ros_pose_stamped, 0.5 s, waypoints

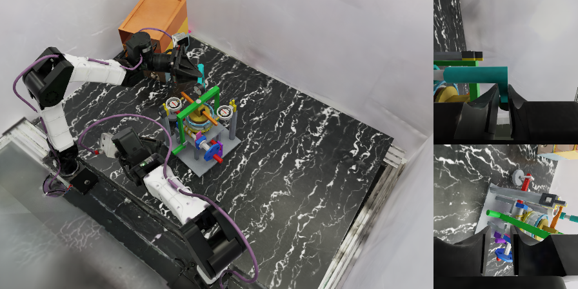R 170 57 187, 47 60 -65, 69 21 70, 30. L 409 69 278, 50 -86 1, 1 2 100, 12. Camera -167 -423 1105, 42 31 -85, 60 -80 1
right_pose: {position: {x: 0.1698, y: 0.0571, z: 0.1868}, orientation: {x: 0.468, y: 0.777, z: 0.418, w: 0.051}}
right_gripper: {position: 0.0299}
left_pose: {position: {x: 0.4093, y: 0.0689, z: 0.2785}, orientation: {x: 0.676, y: 0.188, z: 0.180, w: 0.689}}
left_gripper: {position: 0.0120}

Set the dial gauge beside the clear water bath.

right_pose: {position: {x: 0.1696, y: 0.0570, z: 0.1866}, orientation: {x: 0.468, y: 0.777, z: 0.417, w: 0.050}}
right_gripper: {position: 0.0303}
left_pose: {position: {x: 0.4103, y: 0.0693, z: 0.2661}, orientation: {x: 0.677, y: 0.193, z: 0.180, w: 0.687}}
left_gripper: {position: 0.0000}
